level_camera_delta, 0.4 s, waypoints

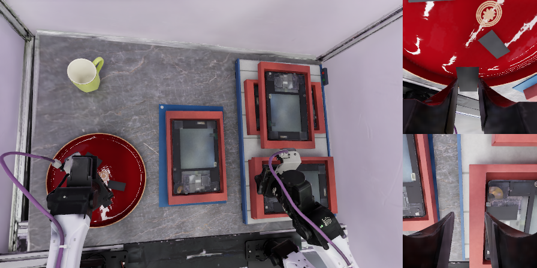R 386 749 -32, -1 83 55, 100 0 2, 39. L -113 820 -90, -1 100 3, 81 -1 58, 25. Camera 900, 23 96 13, 97 -23 0

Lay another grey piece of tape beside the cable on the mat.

R500500500500500500501 L676490518499541500493
